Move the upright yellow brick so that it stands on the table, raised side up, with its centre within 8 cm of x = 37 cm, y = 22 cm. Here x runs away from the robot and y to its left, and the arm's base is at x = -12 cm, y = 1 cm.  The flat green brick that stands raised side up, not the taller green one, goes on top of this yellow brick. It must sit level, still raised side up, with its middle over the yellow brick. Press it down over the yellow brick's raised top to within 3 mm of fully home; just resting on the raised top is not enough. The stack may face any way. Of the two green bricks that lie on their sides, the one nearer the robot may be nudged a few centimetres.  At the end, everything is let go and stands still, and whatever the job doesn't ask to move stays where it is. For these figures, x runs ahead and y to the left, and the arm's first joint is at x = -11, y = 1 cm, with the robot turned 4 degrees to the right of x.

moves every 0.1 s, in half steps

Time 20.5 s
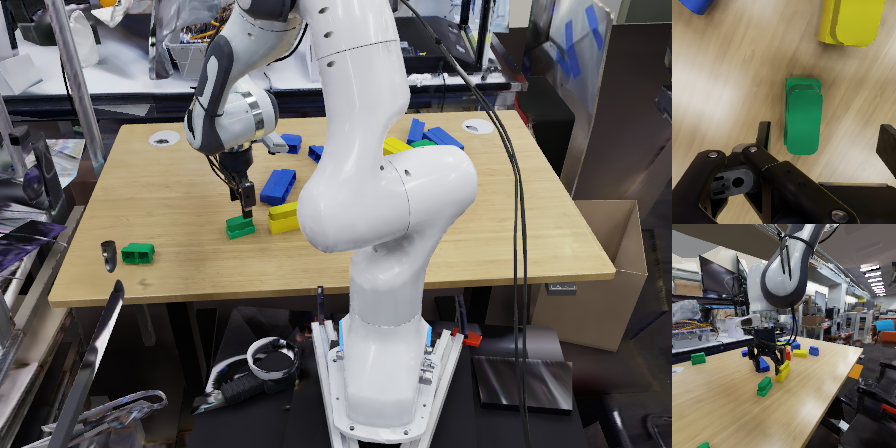C538 R443714535501600497545497411076e489564471

R484542518
R484538518504504502500
R482534519504504502500
R482528519507504502500
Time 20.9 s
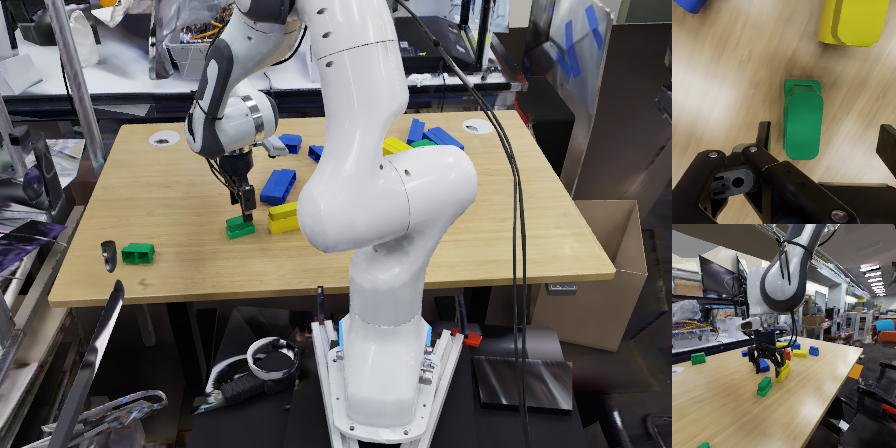C538 R442716534501600497545496411076e488565472

R482524519507504502500
R484522518507504502500
R485522516506504500500
R488522514
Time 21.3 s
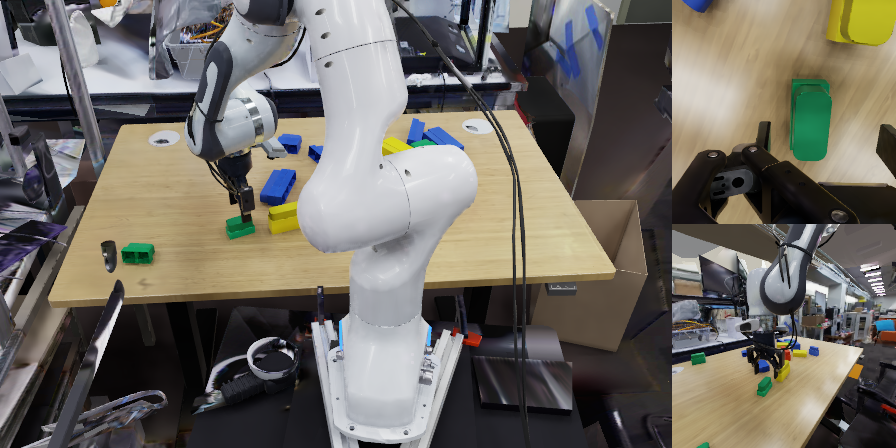C538 R441717536501600498545498410076e487566473

R491518511
R494510508
R498502504
R501496501
